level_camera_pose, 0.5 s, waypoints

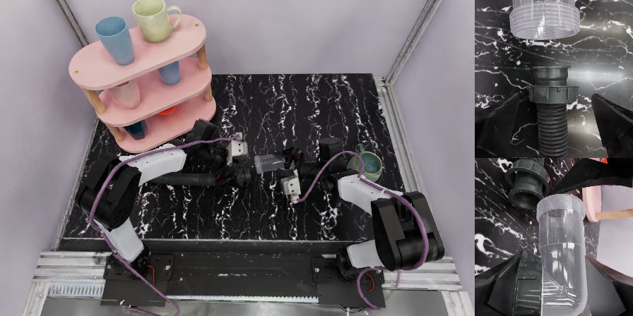R 102 849 463, -90 37 24, -21 -83 53, 64. L -25 883 456, 81 59 2, 4 -3 -100, 87. Camera 953, -2 87 50, 100 3 0
R525712366410537524479417553064 L494721364581559502504497400087

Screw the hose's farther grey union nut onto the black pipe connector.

R525712366410538524479417552023 L495731365579561502503499400087
